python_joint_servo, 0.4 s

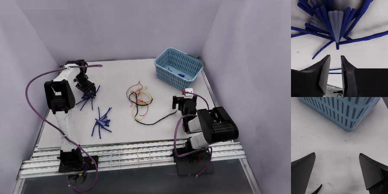R joints 4 81 4 64 10 -2, 320 -315 66, 97 -11 -22, -9 -99 8, 86. L joints -1 134 115 -74 0 -49, 420 271 45, -4 1 -100, 74 -67 -4, 23. Camera -186 -46 864, 57 -4 -82, -8 -100 -1
right.servo_j([0.067, 1.417, 0.064, 1.125, 0.172, -0.037])
right.gripper.move(0.086)
left.servo_j([-0.012, 2.331, 2.011, -1.294, -0.002, -0.856])
left.gripper.move(0.023)

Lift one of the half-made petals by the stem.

left.servo_j([-0.017, 2.322, 1.952, -1.216, -0.003, -0.855])
